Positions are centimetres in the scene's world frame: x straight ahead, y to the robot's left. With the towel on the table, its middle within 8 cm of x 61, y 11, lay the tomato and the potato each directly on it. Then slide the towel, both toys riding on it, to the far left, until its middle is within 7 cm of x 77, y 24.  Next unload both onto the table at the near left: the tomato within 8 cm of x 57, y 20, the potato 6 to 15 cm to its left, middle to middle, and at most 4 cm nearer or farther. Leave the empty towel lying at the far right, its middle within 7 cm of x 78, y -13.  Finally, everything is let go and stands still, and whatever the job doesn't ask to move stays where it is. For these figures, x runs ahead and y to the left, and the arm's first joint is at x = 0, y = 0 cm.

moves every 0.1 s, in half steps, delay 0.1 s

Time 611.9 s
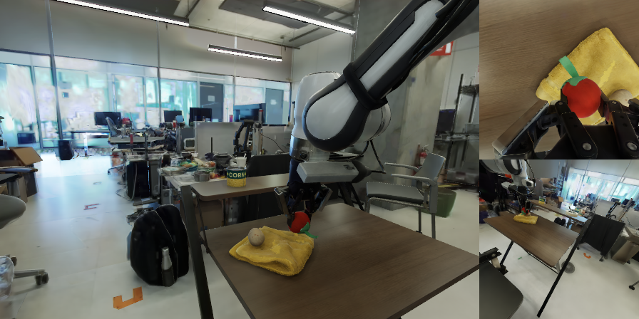C509 R538563385497599512403500476041e603436299

R553486391
R553488393
R552494395
R552502395
R549504402
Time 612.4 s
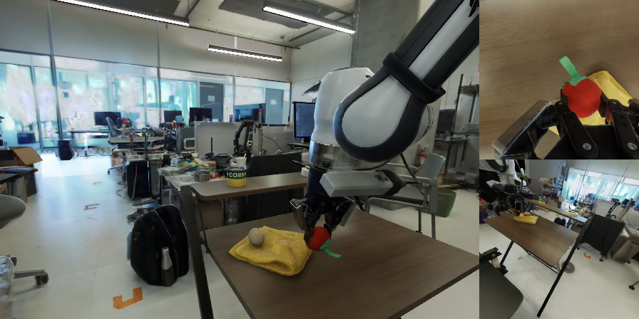C509 R544565368497599511403500476041e604426292

R543528419
R534548438
R527558455
R518558475
R508554490
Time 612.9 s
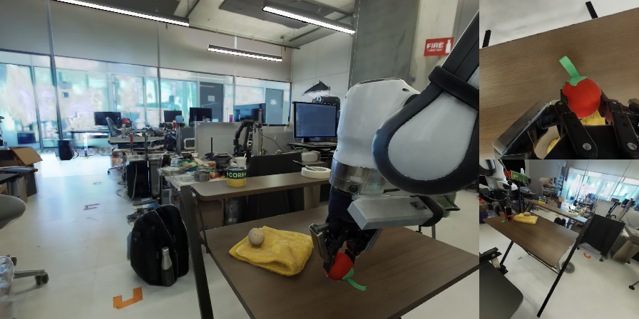C509 R550572354498599511403500477041e603424289

R502542498
R497532503
R495518505506500501532
R492510508506500501532
R492504508504500501532
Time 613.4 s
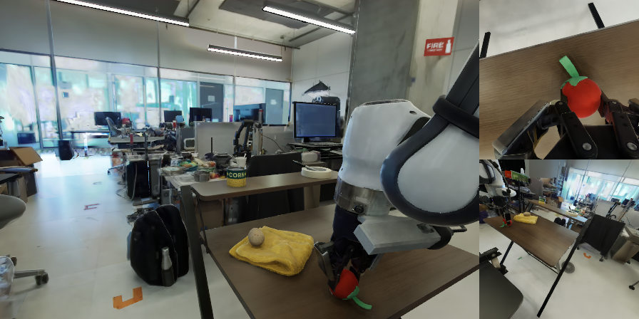C509 R551579353498599511403500477049e601427290

R492502506504500501523
R492454506504502501515
R494410507504502501505
R476380523506504501500
R462364534506506499500
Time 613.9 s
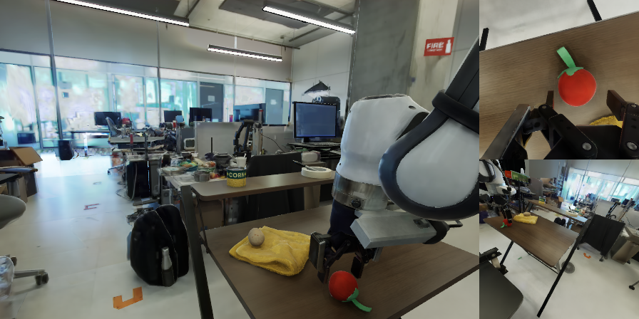C509 R549575355496599513403500477073e601426289

R449394544506508499500
R442432550506508499500
R438470556509508498500
R457494544505506497500
R452506551507506497500
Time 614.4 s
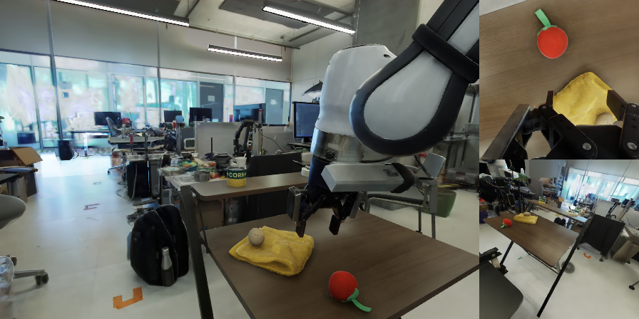C509 R539557364495598518402499480073e603421285

R444508557507508497500
R434506567509510498500
R447506556507508497500
R442504559509508498500
R441504563509508498500
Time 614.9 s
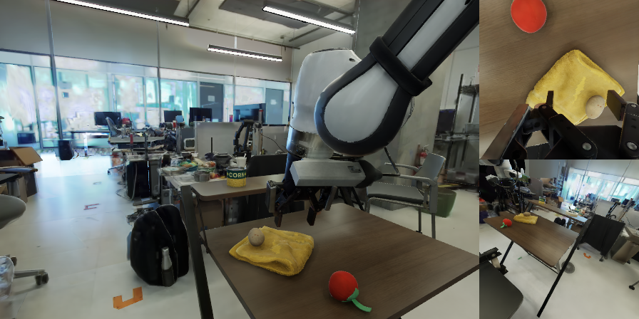C509 R529557373495597523401499484073e598428287

R436502568509508498500
R447504556507506497500
R451506553507506497500
R457506546507506497500
R462506543507506497500
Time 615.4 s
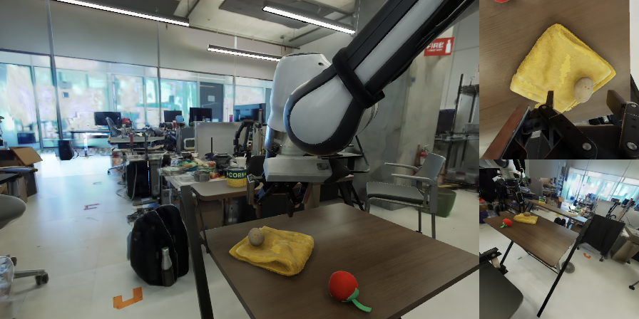C509 R520556382495596527401499487073e594437289

R467504538507506497500
R472504533505506497500
R477504528505504497500
R480504524503504497500
R485504521503504497500
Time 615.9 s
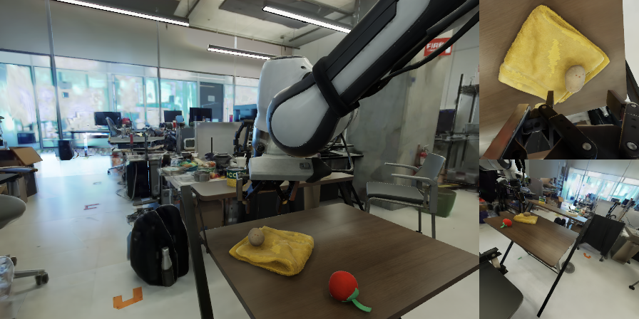C509 R514556387495595530401499489073e591443291

R485504519503504497500
R487504520503504497500
R490506516
R495506513
R500506510
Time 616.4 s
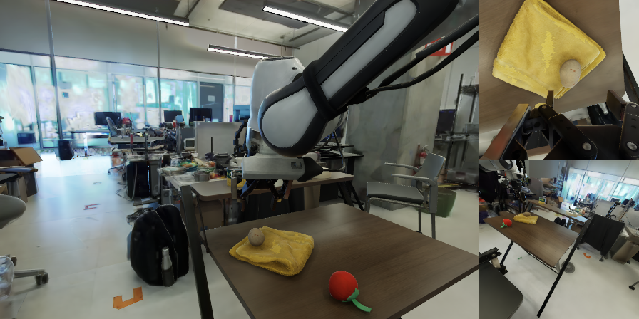C509 R511555390496595531401499489073e590447292

R503506507
R503504505
R503502505
hold
hold
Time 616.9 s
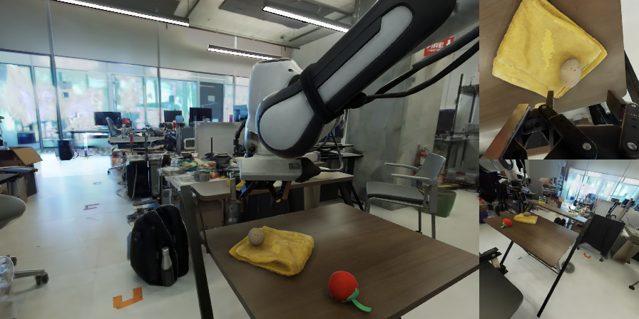C509 R511556390497595531400500490073e590449292

hold
hold
hold
R502528509
R502558519500502500500
R501562521
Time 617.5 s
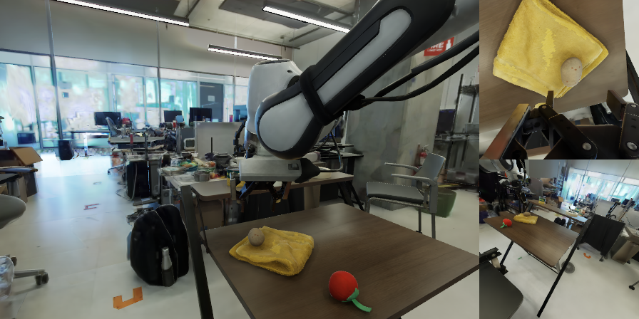C509 R512557391498595531400501491073e590450292

R498578526
R493584531500502502500
R490570528
R487560524
R483550519
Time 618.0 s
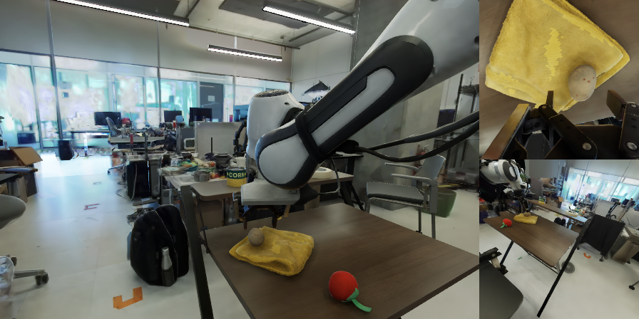C509 R514571395500595532400503492073e590462296

R482536515499502506460
R483526511499502506460
R485516505499500506460
R487510501497500505460
R488506499497500505460
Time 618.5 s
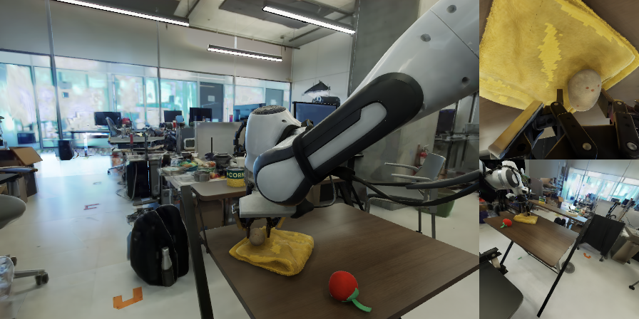C509 R513577398500594533400502493045e590472297

R490502498497500505460
R491502496495500505469
R491502494495500503469
R494466482495500503469
R494432470
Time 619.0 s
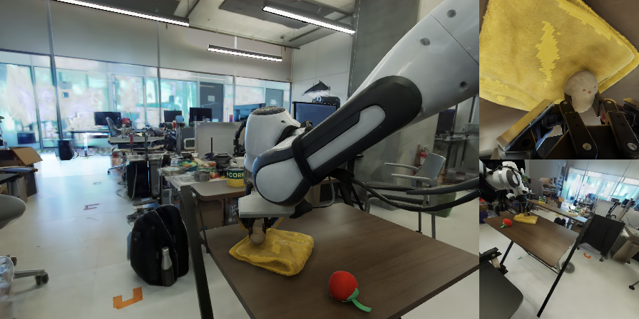C509 R512577398499594533400502493031e591472298

R499400461
R505378448
R511402449
R518438455
R524474464
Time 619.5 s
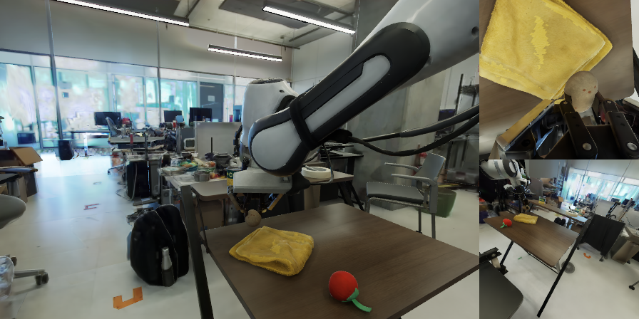C509 R509562396497594533400500493031e590461296

R527494473
R523500481
R518496484
R516496483
R520504484
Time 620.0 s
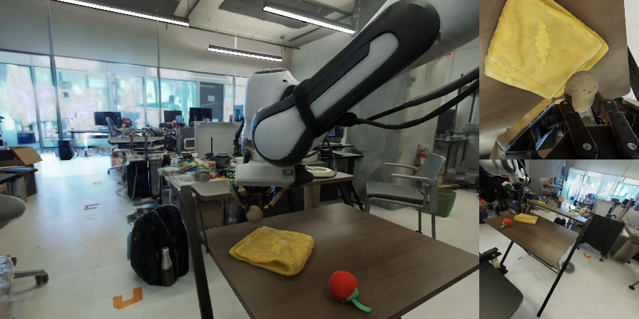C509 R509559394497595532400499493031e590455294

R521514486
R523522491
R515520497
R508514502
R499506504
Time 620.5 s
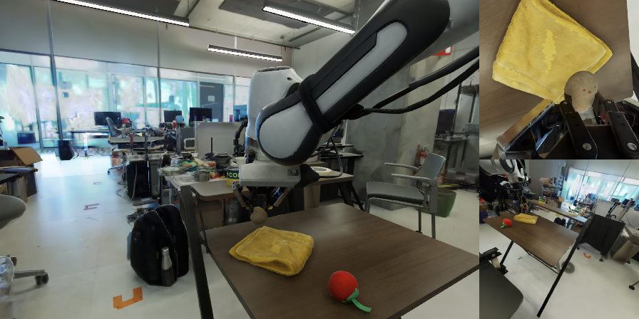C509 R512560391498595531400500493031e590452293

R495500505
R493500505
R493500505
R495500505
R495500505
R495500505
R497502503
R497504503
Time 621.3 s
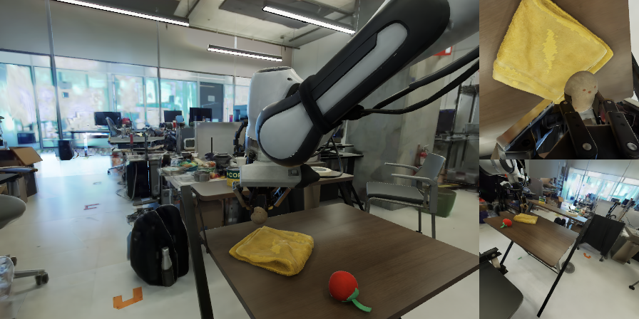C509 R512559392498595531400501493031e590452293

R500506502
R500506502
R500506502
R500502500
hold
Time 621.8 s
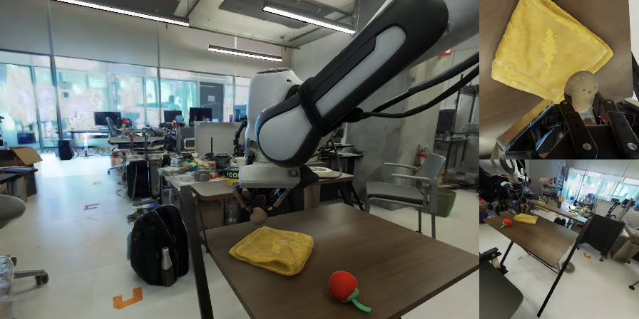C509 R512560392498595532400501492031e590452293

hold
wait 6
R511502470
R519504443
R525504424
R532500405
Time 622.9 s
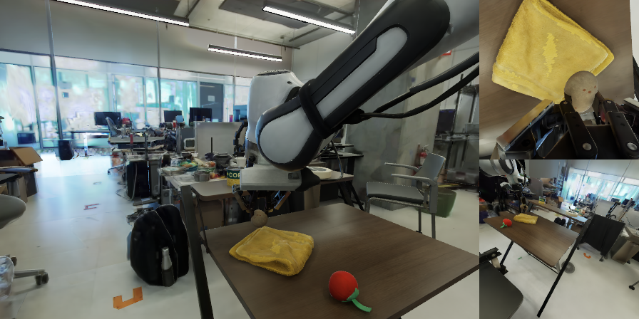C509 R512562390498595531400501492031e589451292

R540494394
R543488399
R548488394
R553488393
R551488399
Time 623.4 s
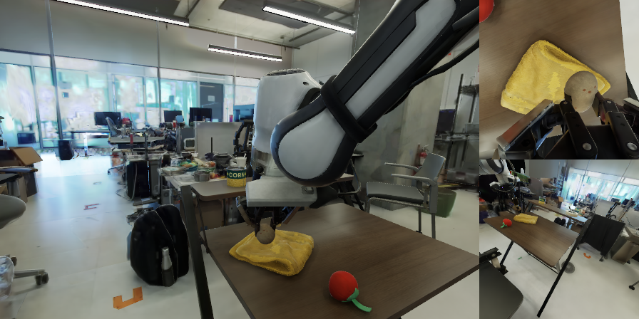C509 R515564374498595530400501492031e588441285

R552488397
R552488395
R549488400
R547498400
R547506400
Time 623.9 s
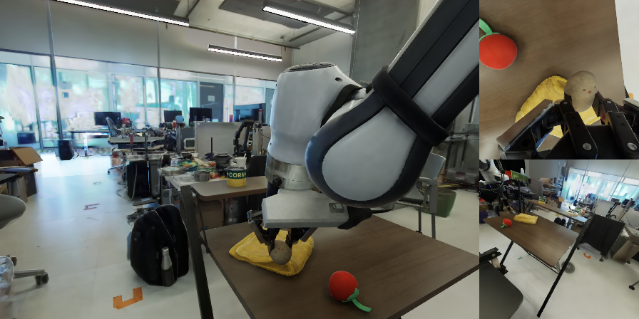C509 R521565358499595530400502492031e588432276

R543510409
R537532428
R529552445
R523558462
R515558479503500505490
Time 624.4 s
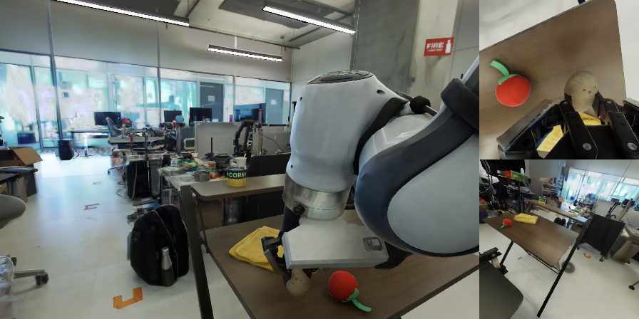C509 R526572345500596530400502493031e587430270

R507554489505500505490
R502542492503500505490
R495530493
R491518494503500505528
R487508495503500505528
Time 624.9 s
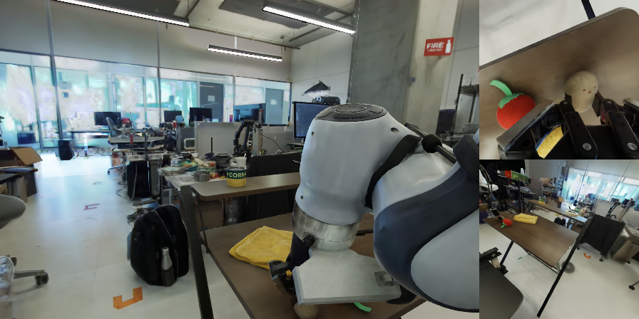C509 R529580343500595530400503493031e584435270

R487504495503500505528
R489502493503500505520
R491460494503500505511
R491420494
R495386505499500504500
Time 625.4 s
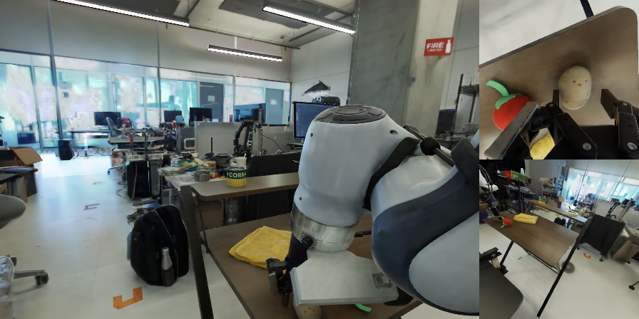C509 R528579344499595531400501493059e584434270

R505362513496498501500
R517382535484490497512
R525410555475482492512
R523444554475480494509
R514466567474478496510
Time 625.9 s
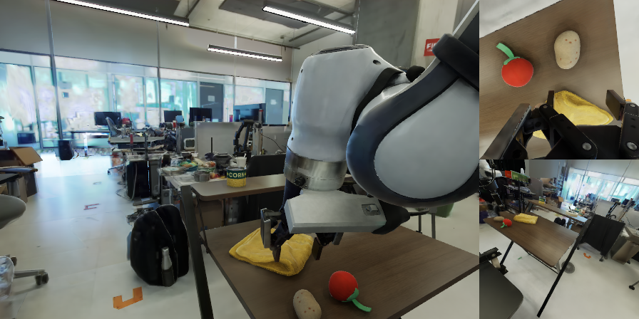C509 R527561351499597526401501489071e592425274

R504480566472478496510
R495488558472478496509
R488494543480484500500
R485500540484486500510
R485506531484486498510
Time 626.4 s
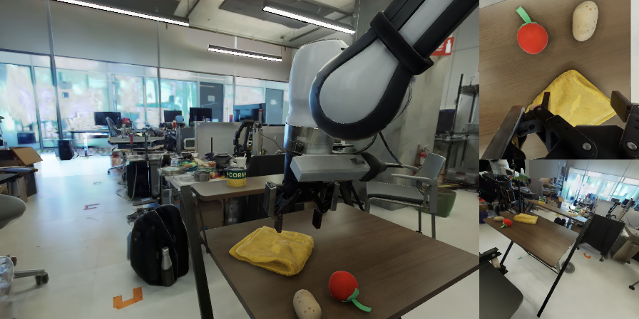C509 R530556364499599512402502479082e600425287

R485506529486488499508
R485502529486488499500
R488502526488490499500
R489502522489492502500
R489502520491492502500
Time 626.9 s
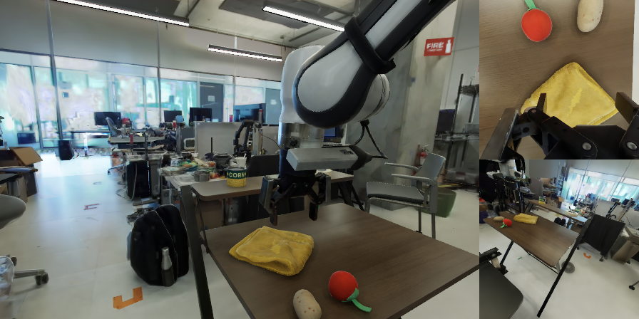C509 R529556370501600505404502473090e600430292

R492502519492492500500
R492502517490492500500
R491502512492494500500
R492502508493496503500
R493504503495496503500
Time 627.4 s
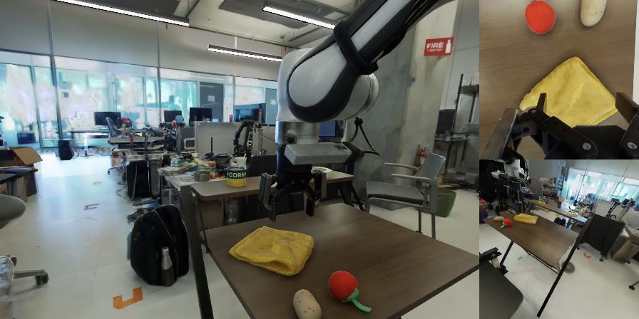C509 R529555373501600502405502470090e601433295

R494504499
R495502497
R495502497
R497500497
hold
